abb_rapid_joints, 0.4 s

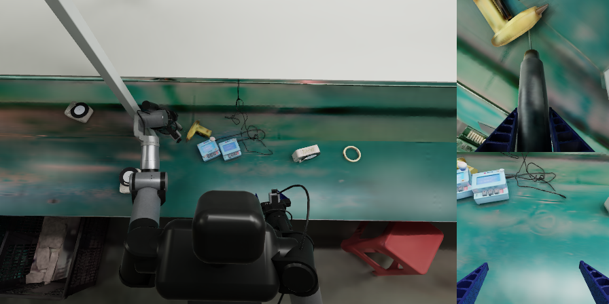R joints 47 -21 14 -144 -7 31 -87, 247 -212 151, 81 14 -57, 16 -99 -2, 103. L joints -60 21 13 -47 17 75 -122, 607 274 165, 38 -9 -92, -53 79 -30, 35. Camera 45 -18 1282, 34 -1 -94, 2 -100 1
T_ROB_R: MoveAbsJ [47.3,-21.4,14.4,-143.5,-6.6,31.3,-86.6], vmax, fine, tool0;
T_ROB_R: g_MoveTo 103.4;
T_ROB_L: MoveAbsJ [-60.0,21.3,12.9,-47.4,16.8,75.2,-122.4], vmax, fine, tool0;
T_ROB_L: g_MoveTo 35.0;

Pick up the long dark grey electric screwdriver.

T_ROB_L: MoveAbsJ [-62.4,21.8,11.3,-47.7,17.2,82.1,-119.4], vmax, fine, tool0;
T_ROB_L: g_MoveTo 0.0;
